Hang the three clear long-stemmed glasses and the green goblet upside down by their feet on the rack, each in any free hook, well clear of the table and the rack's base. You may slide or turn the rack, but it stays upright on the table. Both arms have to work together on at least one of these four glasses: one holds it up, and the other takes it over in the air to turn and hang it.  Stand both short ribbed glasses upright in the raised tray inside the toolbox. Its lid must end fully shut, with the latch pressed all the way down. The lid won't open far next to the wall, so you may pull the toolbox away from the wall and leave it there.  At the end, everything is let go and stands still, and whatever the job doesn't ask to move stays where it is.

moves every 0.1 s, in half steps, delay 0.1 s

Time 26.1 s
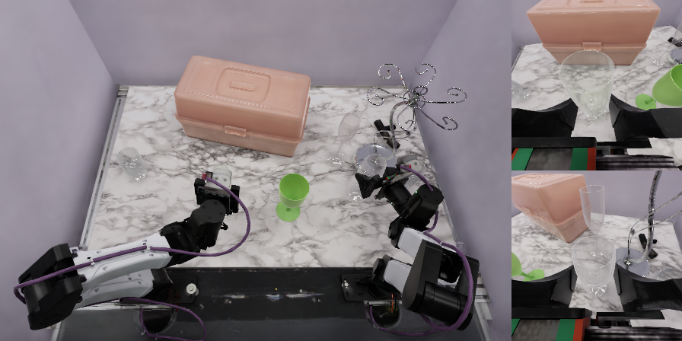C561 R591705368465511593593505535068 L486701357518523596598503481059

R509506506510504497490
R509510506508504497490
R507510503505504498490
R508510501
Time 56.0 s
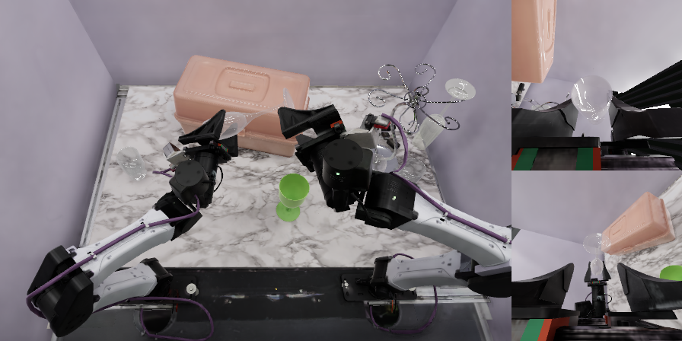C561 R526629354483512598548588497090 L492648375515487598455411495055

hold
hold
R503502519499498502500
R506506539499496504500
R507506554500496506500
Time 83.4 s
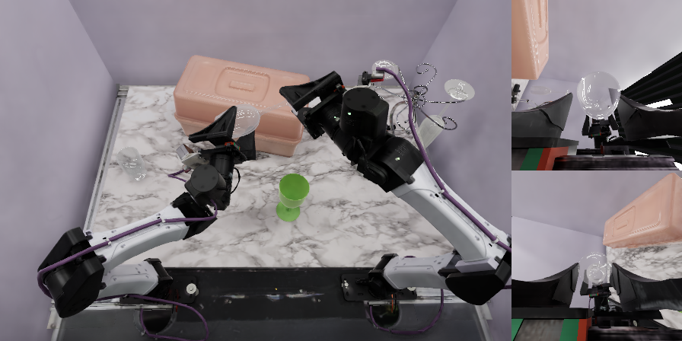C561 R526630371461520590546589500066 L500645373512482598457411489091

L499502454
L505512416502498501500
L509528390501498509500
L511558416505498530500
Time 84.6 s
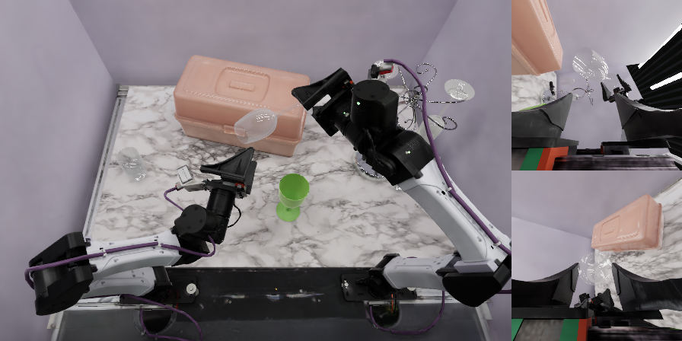C561 R535633374467528590562579498066 L507657353530476592495403476091

R573514518506492440490 L540586481526520577500
R571518517505492438490 L538586479526518577500
R568520518503490437490 L537588478526518577500
R570518519504490435490 L536588480526518577500
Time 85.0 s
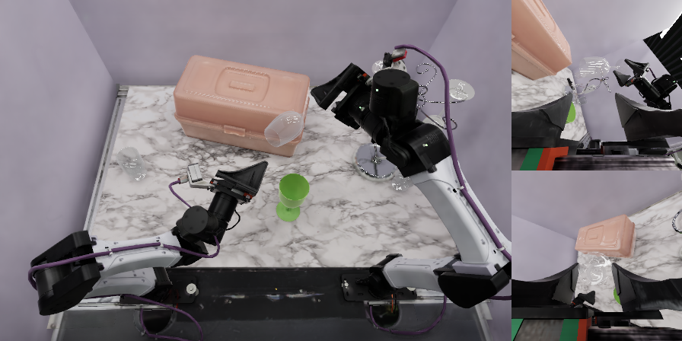C561 R548634377474534590580561500066 L513666350545479587523409466091

R570518523504492435490 L534590479524518576500
R572520524504492435490 L533596481523518578500
R572520524501492436490 L531604480522516580500
R574518525503492437490 L531610480522518582500
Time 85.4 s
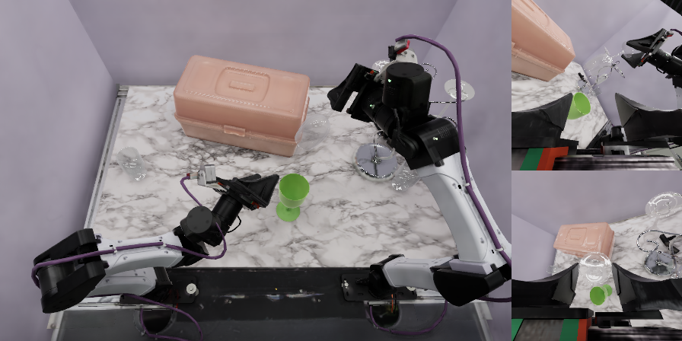C561 R559637379482539590593537502066 L517673348556484581544423454091

R572514524503492437490 L531610480522518582500
R560512522504492446490 L530608479524518582500
R550512520502492451490 L531602480524518580500
R530510516501494466490 L532594478526520577500
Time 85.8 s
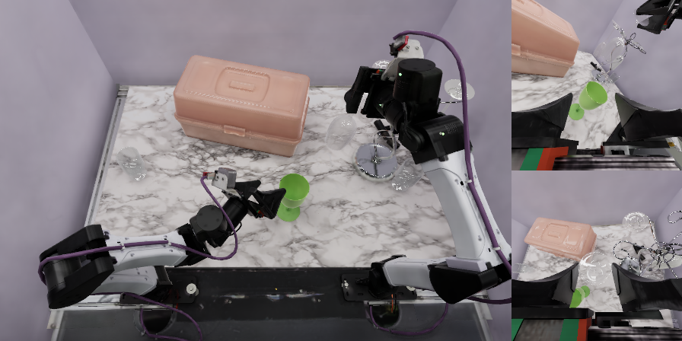C561 R570639382491541591599512504066 L520686347564497577564447445091

R516508513499494476490 L533584481525520574500
R506508511500496485490 L534574483526518570500
R505508510498498488490 L534570485526518570500
R505506510499498491490 L527564487523516561500
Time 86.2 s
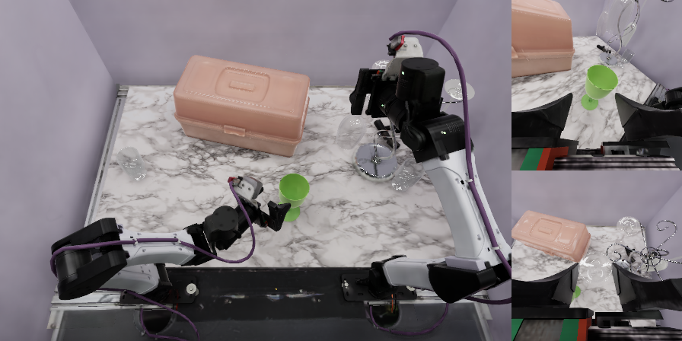C561 R572640382493541591600503506066 L524698344568512572572476435091

R503506510498498493490 L519558490520514553500
R503506510 L509542493514510536500
R502502507 L506526496508506523500
L503516497506504513500
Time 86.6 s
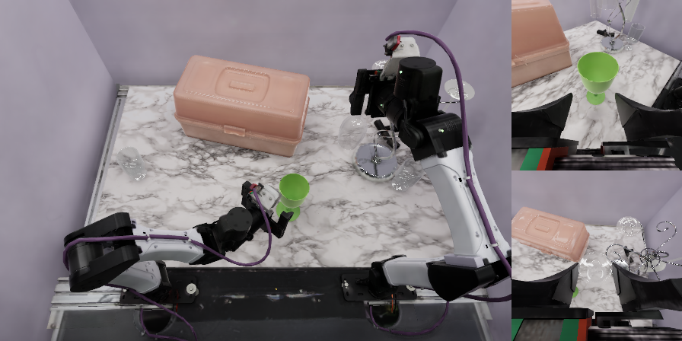C561 R572641383493542590600500507066 L526705344569522569572497430091

R500494500 L504512495503504508500
R500492500 L504510495503504508500
R500494500 L504510495502504505500
R501494498 L504510495502504505500
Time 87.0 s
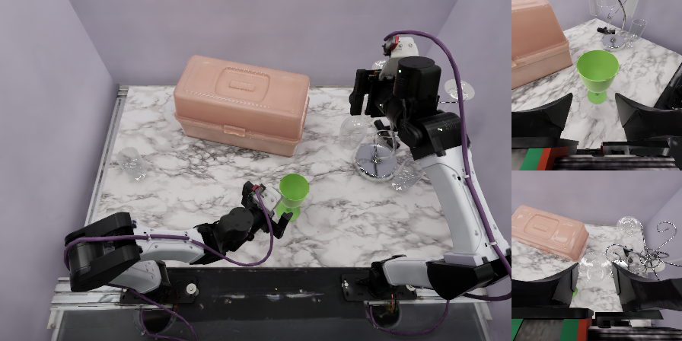C561 R573642384493543590600499508066 L526706344568523569571500430091

R500494500 L503506497
R500494500 L503502497
R501494498
R500496500
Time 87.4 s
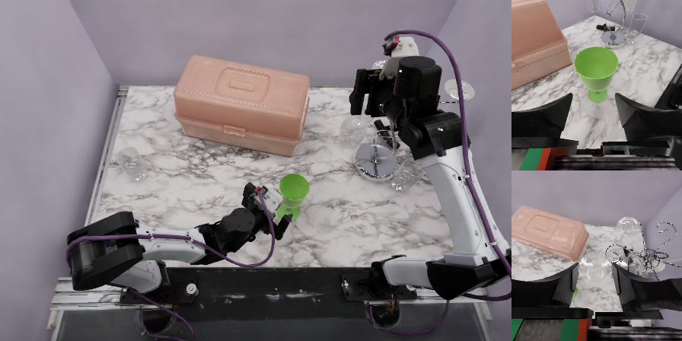C561 R573641384493543590600499508066 L526707343569524569570502429091

hold
hold
hold
hold
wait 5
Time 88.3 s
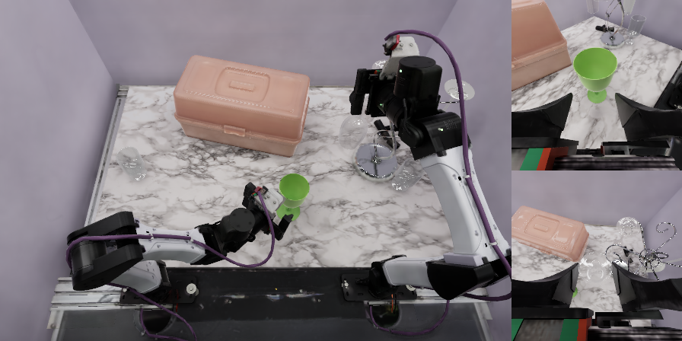C561 R573641384493542590600499508066 L527707343569524568570502428091

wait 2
R521496506500508500490 L515502510
R540496513500514500490 L532504521
R562498518500520500490 L548506536
R570508519498522499490 L556500548
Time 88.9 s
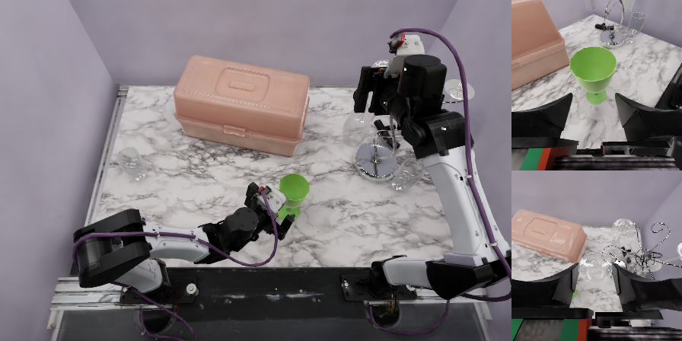C561 R576640384497541591600500504066 L529709344569526568569503428091

R566516517496522500490 L547494549
R562516518496520500490 L538490551502498494500
R552516520496516500490 L529488541502498494500
R544516524496514500490 L524488537
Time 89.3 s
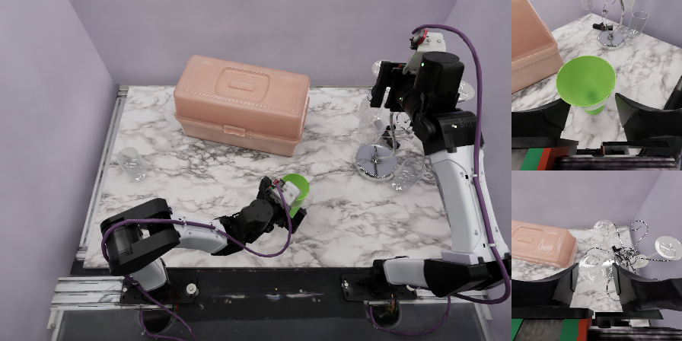C561 R587639386507541591600500492066 L537711349569526567569502428091

R533512532497510501490 L515488527
R524510537497508501490 L505490519
R515508544 L500488515
R507508548 L499488514
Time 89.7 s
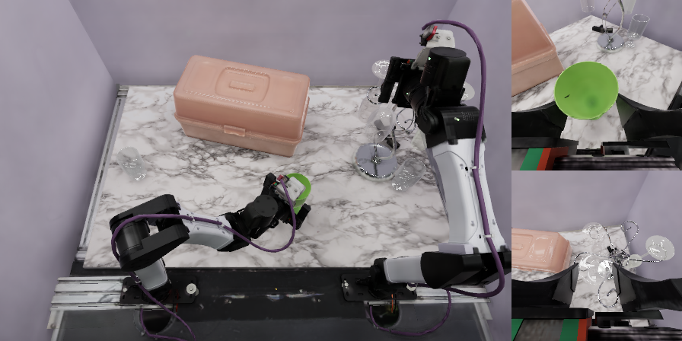C561 R593640390513541590599500486066 L540711351570525567569501427091

R494508547 L499488514
R485508544498498499490 L499490514
R476508538498496499490 L497490512503498499460
R474508533498494499490 L499494508503498499460
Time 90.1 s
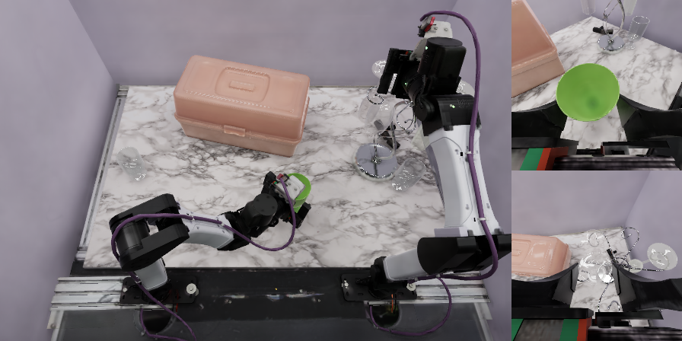C561 R594640396514542590599500485066 L540710352570525567569501428085

R466508525500492500490 L499498504502498501460
R466508521500492500490 L499498502500500500460
R464508514498492499490 L499498502500500500460
R464508514498492499490 L500498500500500500460
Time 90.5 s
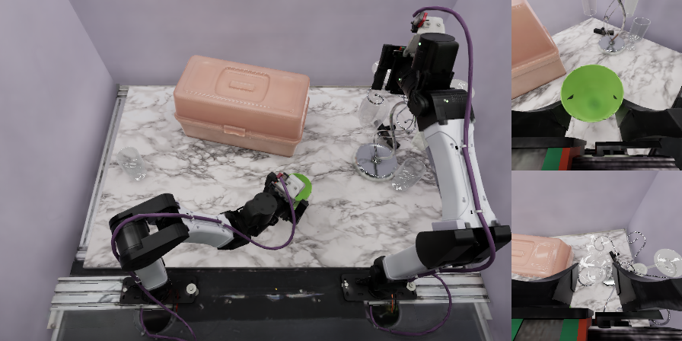C561 R590640399511541591599500488066 L540710353570524568569502428077

R463510511496492500490
R465512508496492500490
R466512504496492500490
R467516498496492500490
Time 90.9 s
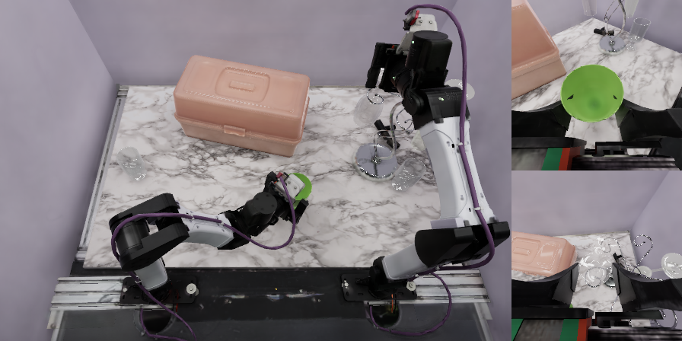C561 R586639400508540591600500492066 L540709353570524568569502428077

R467516491496492500490
R469516486496492500490
R476516478496494500490
R481516471496494500490
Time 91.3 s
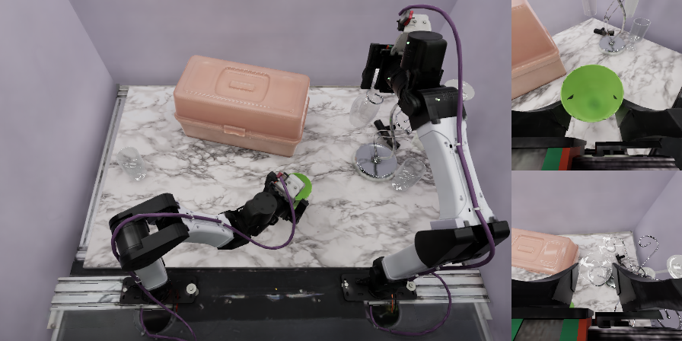C561 R583639400505540591600500495066 L540709353570524568569502428077

R492520467496496500490
R502522467496500500490
R503536475
R501546487
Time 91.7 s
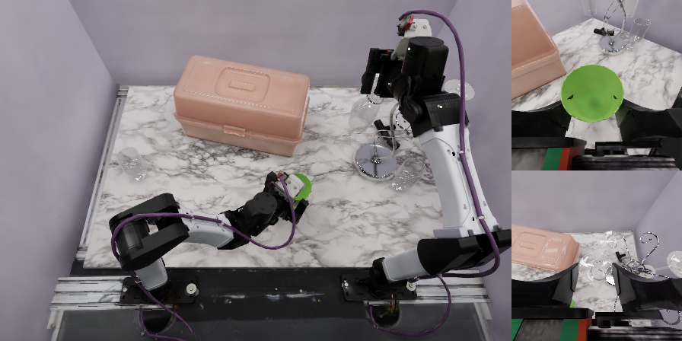C561 R582639396504540592600500496066 L540709353570524568569502428077

R498550495
R496542499
R494534498
R495526496
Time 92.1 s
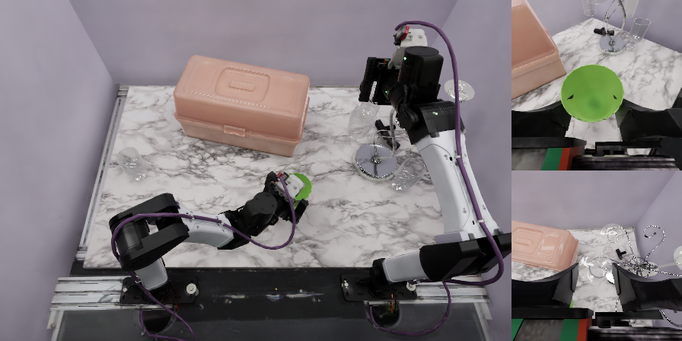C561 R582645395504542591600500496066 L540709353570524568569502428077

R496528494
R498530495
R497532497
R495530496
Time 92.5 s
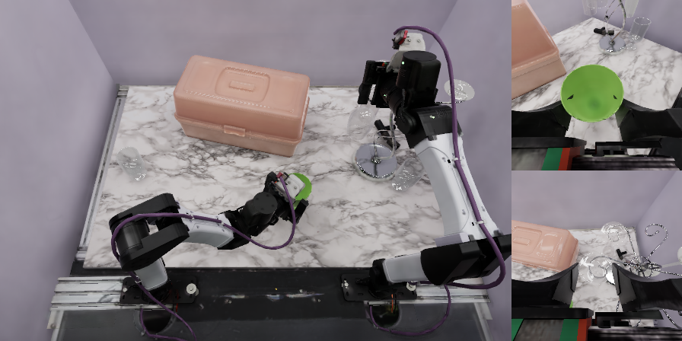C561 R582647395504541591600500496066 L540710353569524568569502428077

R495524496
R496518494
R498514493
R498514493
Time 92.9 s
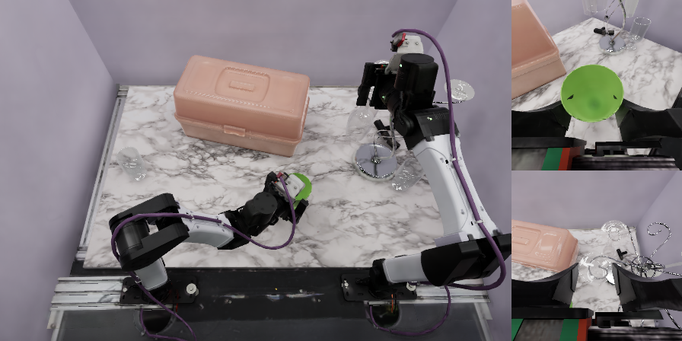C561 R582648395504541591600500496066 L540710353569524568569502428077

R497516492
R497516492
R498512495
R499506497
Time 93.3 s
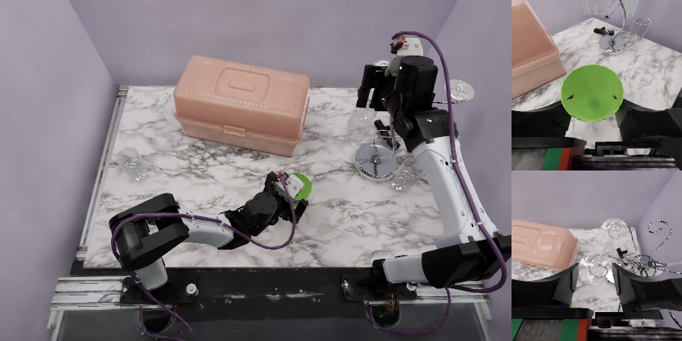C561 R582650395504541591600500496066 L540710353569524568569502428077

hold
hold
hold
R500500500498498499514 L500476500
R500500500498498499512 L499454502
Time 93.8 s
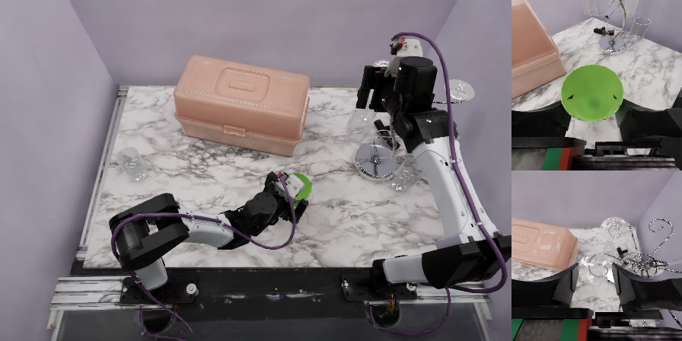C561 R582650394504542591600500496066 L540710353569525568569502428077

R500500500498498499511 L489422500496494483490
L480404501493490469490
L467406502484486457490
L458414507479484449490
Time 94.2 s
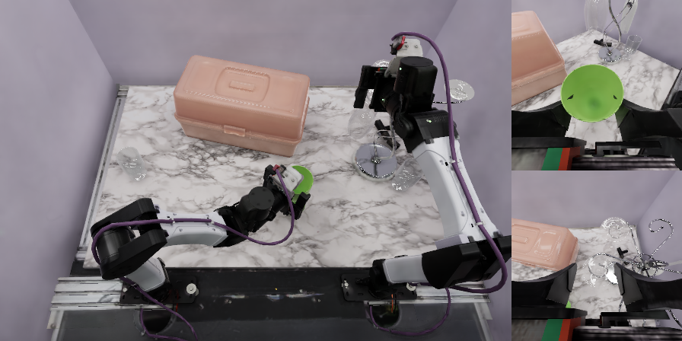C561 R582650395504542591600500496077 L539696353571518568570495429077

L451426521475480443490
L446438528473478442490
R498484495 L445452536472480440490
R498466493 L446460539473480438490
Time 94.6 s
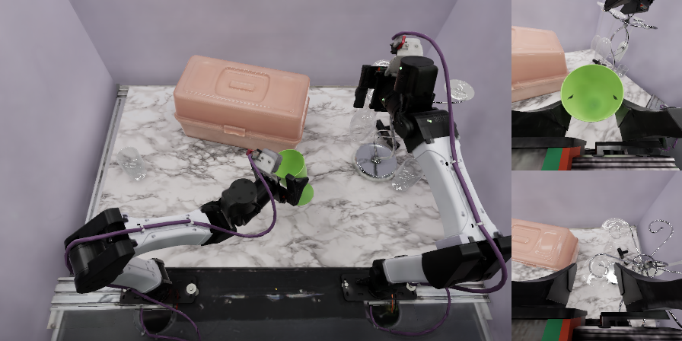C561 R582649394503541591600501496077 L534679355569504573570470435077

R489450485499500504500 L446462545474482436490
R481452482496500511500 L448462546475482432490
R454470463490498526500 L447462548476484430490
R432478450488498542500 L447464548477484428490
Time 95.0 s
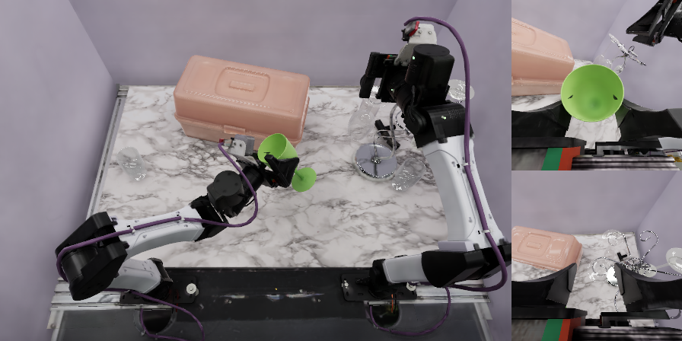C561 R581636392501536593600504497077 L528670362561493579563444447077

R416488430485496554514 L446468550477486428490
R413488416487498561514 L446472550477486428490
R416486403490500565510 L447478548477488428490
R418482397493502566500 L451484547477488428490
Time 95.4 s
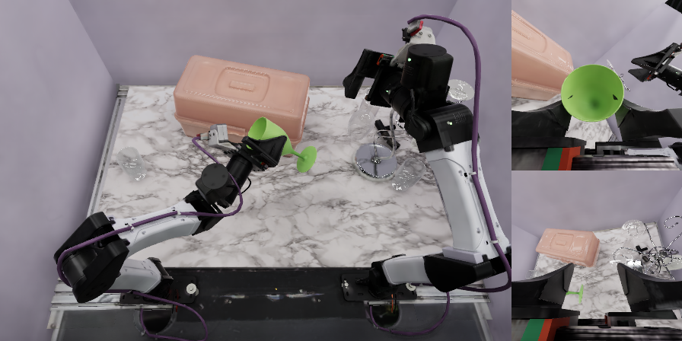C561 R567631383488538592596527501090 L521661370550482585544421457077

R420496402493504568500 L455490544477488428490
R420516413487506566500 L455494543477488428490
R417530431485508565500 L454490536477488428490
R412526446488510564500 L452482529477488427490
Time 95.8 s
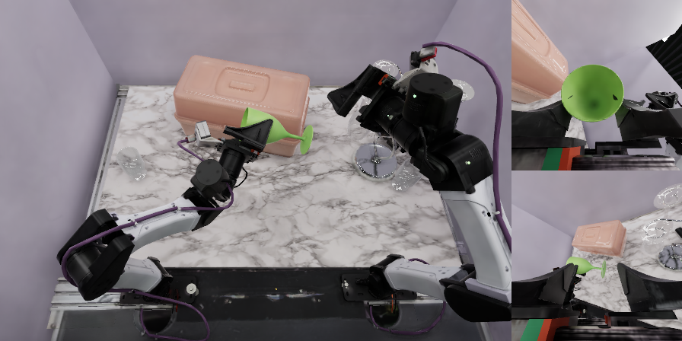C561 R553626364471531591582556507091 L514656376538477589519407468077

R409520464490514565500 L455478517477488427490
R406512476492516565500 L456472508480488425490
R420506495493518557500 L456462491480486425490
R434504509494518549500 L458454477482488426490
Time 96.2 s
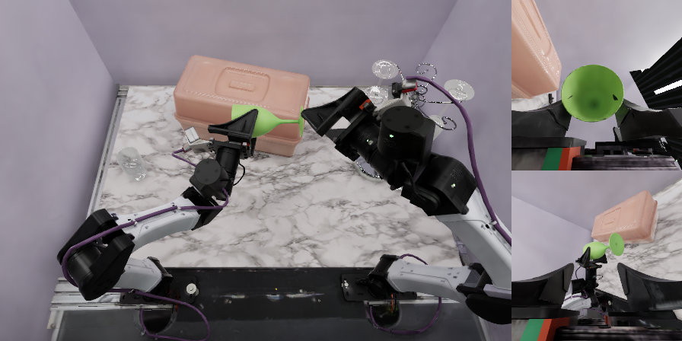C561 R537628353460526588562578506091 L508651378524476594490403478077

R465502518496518533500 L469458469482490435490
R480510522497516518500 L473470470484490447490
R490520520497512507500 L484496487485492466490
R493526517497510501500 L492516499487494484490
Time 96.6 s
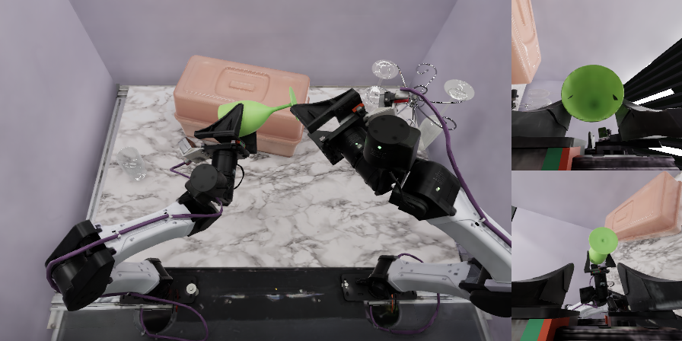C561 R531625353459519589548588503091 L503641373513474596460410481077

R492530514496508499500 L499522508490496494490
R493530512495508496500 L503520508492498499490
R494526510495506496500 L505516504
R494518509 L507516505
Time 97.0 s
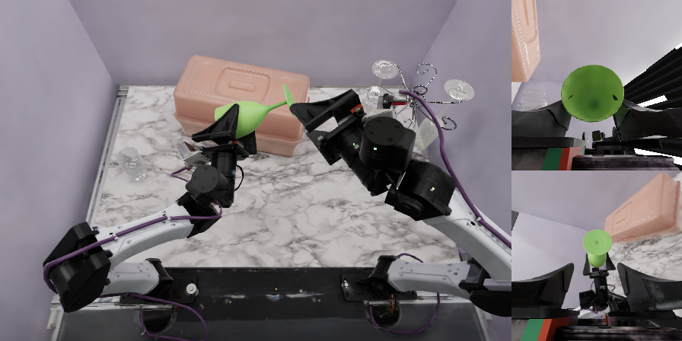C561 R531626354462519590547588501091 L501641373509477597456412483077

R498512506 L507514503
R499504502 L507510503
R500500500 L507508503
L506508502
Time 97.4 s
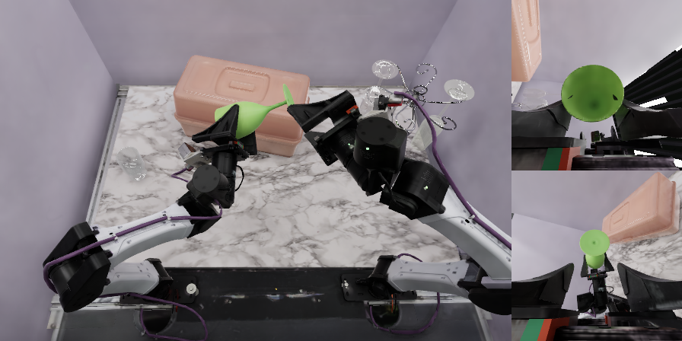C561 R530628355464521591548588499091 L501642373509478597456412484077

L506506502
L504504501
hold
hold
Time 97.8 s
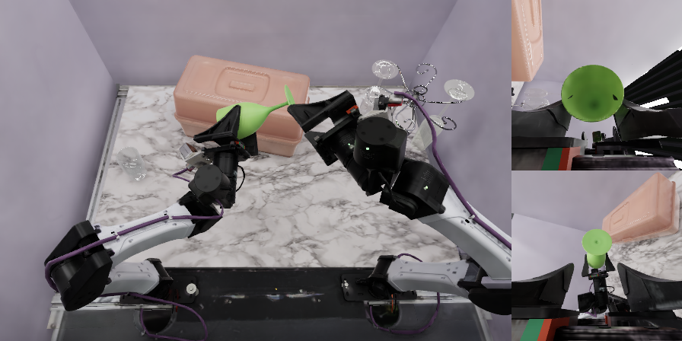C561 R530628355464521591548588499091 L502643373509479597456411485077

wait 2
R498502516499498502500
R496506533500496504500
R493512551500496506500
R490514558499494508500
R484510541500492506500
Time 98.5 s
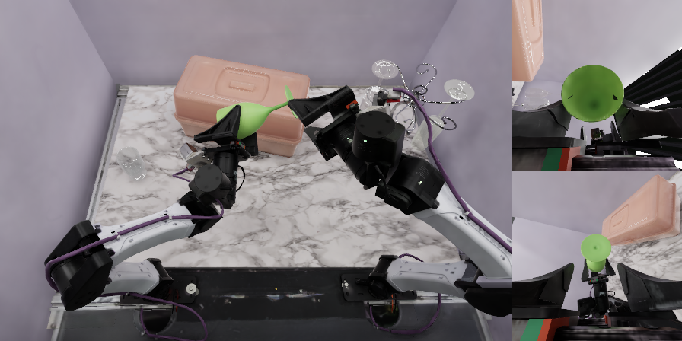C561 R531630360465521591546589498091 L502643373509479597456411485077

R479502532500492504500
R480498524502492505500
R483496528502494505500
R491494522503496503500
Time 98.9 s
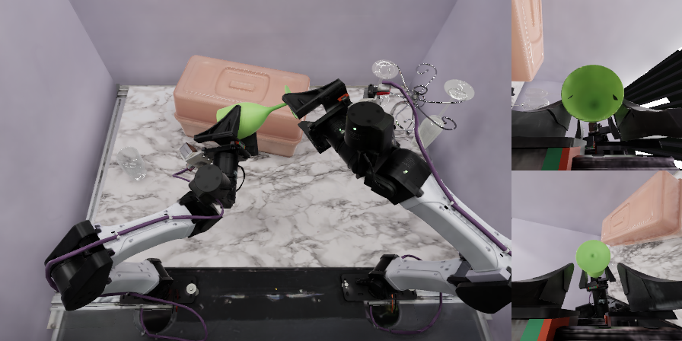C561 R528632366462522590545589497091 L502643373509479597456411485077

R493492519
R493490517
R495488519
R495488519
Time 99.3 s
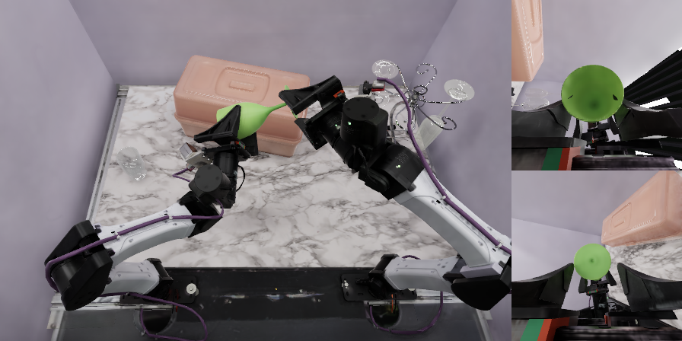C561 R527633369462522590545589497091 L502643373509479597456411485077

R495486519
R496482516
R500480511
R502478507
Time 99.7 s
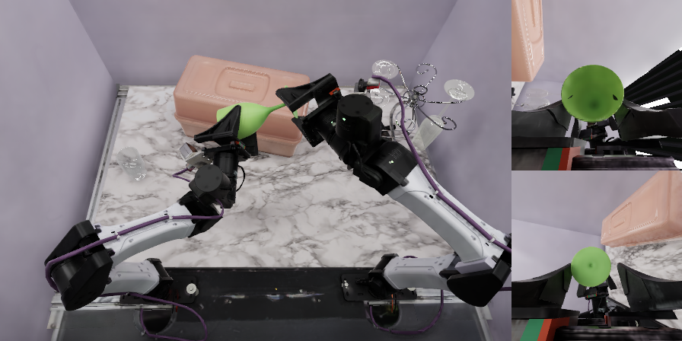C561 R525635371461522590545589497091 L502643373509479597457411485077

R503476503
R505476504
R506476502
R506476502
R504478501
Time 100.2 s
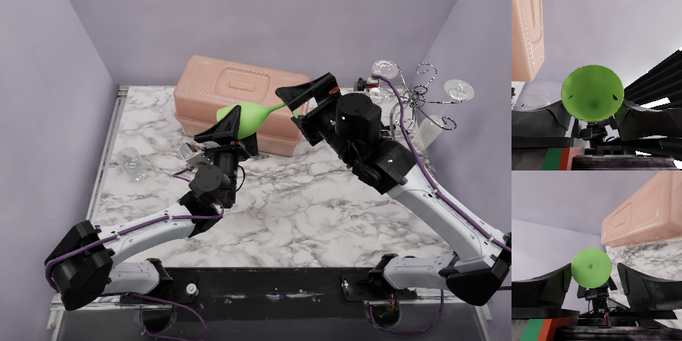C561 R525634372461522590544590497091 L502643373509479597457411485077

R502486501502498501460
R500494500502498501460
R500502500500500500460
R500502500500500500460
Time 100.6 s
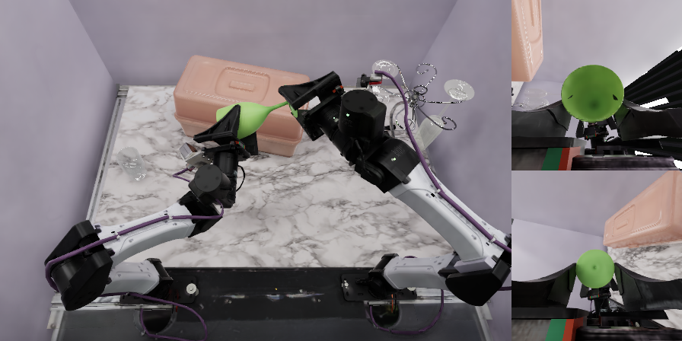C561 R526632372461520590544590499075 L502643373509479597456412485077

R500502500500500500460
R500502500500500500460
hold
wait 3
L500502500500500500515
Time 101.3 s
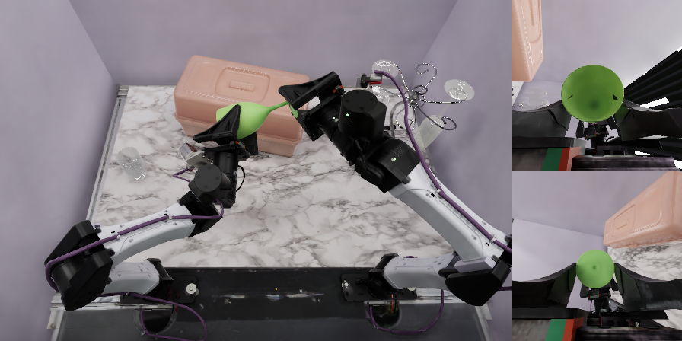C561 R526632372461520590544590499075 L502643373509479597456412485077

L500502500500500500515
L500502500500500500514
hold
L500506500
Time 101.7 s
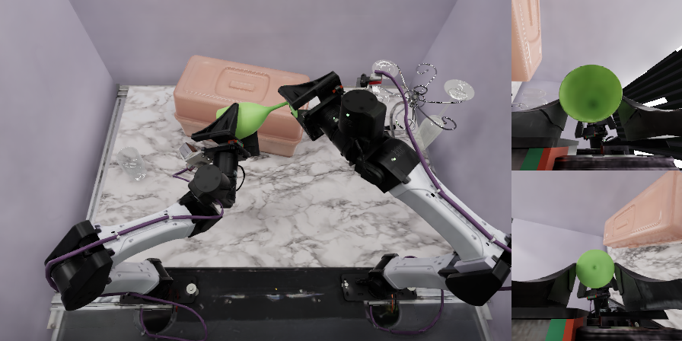C561 R526632372461520590544590499075 L502642373509478597455412484091

L502506501
L502506501
L502506501
L502506501
L500504500
L500506500
L503508475
L506512451
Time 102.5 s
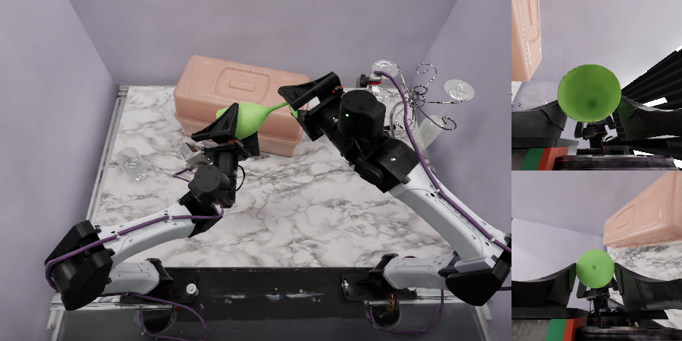C561 R526632372461520590544590499075 L502642373509478597455412484091

L501522416499498508500
L481532394497494512500
L437548430497488529500
L403560475495484545500
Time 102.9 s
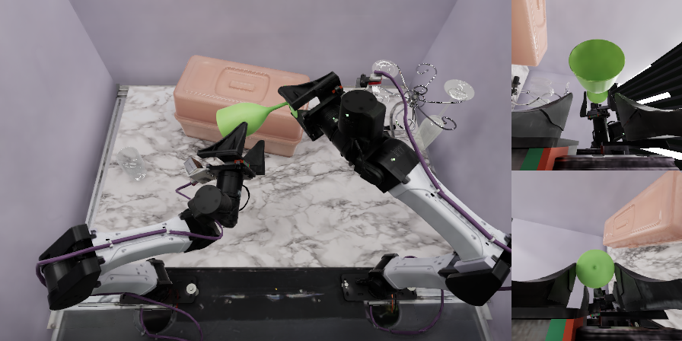C561 R526632372461520590544590499075 L506645359517479596458410487091

R522502504499502491490 L380576515495480562500
R543504510500504485490 L389594525490486575500
R580510510497506469490 L416614523485496587500
R604514502496504455490 L431630522479502591500
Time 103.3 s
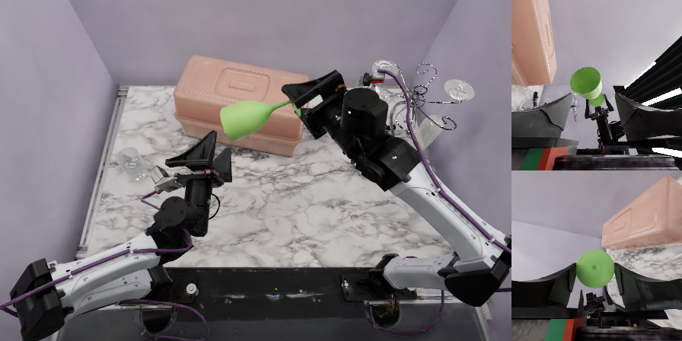C561 R529633375464521591546589498075 L486649359509479597476405482091

R620512485495502447490 L436638522477506592500
R623504471497500443490 L436638520475508591500
R618506456495498442490 L437638518473510590500
R615512448492498439490 L439636513474512589500
